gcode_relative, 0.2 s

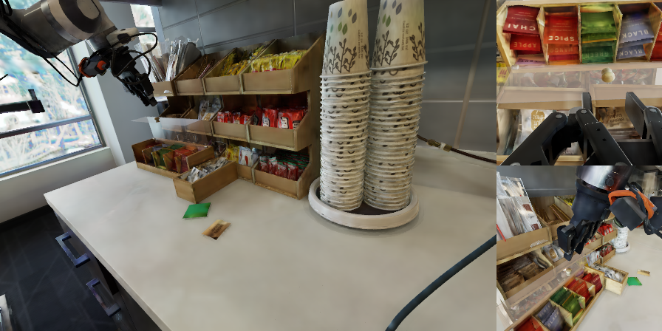R 596 280 259, 40 1 -92, -2 100 0, 40. Camera 208 -504 329, 66 65 -38, 66 -75 -12

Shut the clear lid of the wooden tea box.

G91 G1 X-0.4 Y0.7 Z-0.7 A0.0 B0.3 C-0.1 S40.1
